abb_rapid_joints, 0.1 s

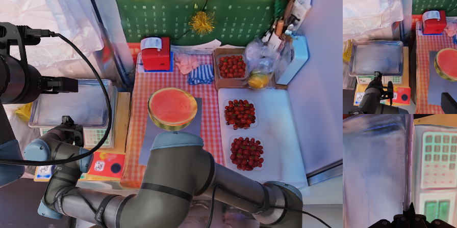R joints -14 -144 -71 -44 53 161, 481 407 13, 61 -1 -79, -79 0 -61, 2. L joints -68 -58 -98 -89 82 19, 375 268 493, 47 0 -88, 0 -100 0, 88. Camera 73 -2 977, 43 0 -90, -1 -100 0
T_ROB_R: MoveAbsJ [-14.3,-143.5,-70.5,-44.0,53.5,161.2], vmax, fine, tool0;
T_ROB_R: g_MoveTo 1.9;
T_ROB_L: MoveAbsJ [-68.4,-57.8,-98.2,-89.0,81.5,19.4], vmax, fine, tool0;
T_ROB_L: g_MoveTo 87.6;

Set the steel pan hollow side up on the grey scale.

T_ROB_R: MoveAbsJ [-15.6,-145.3,-68.1,-44.7,54.6,159.9], vmax, fine, tool0;
T_ROB_R: g_MoveTo 0.0;
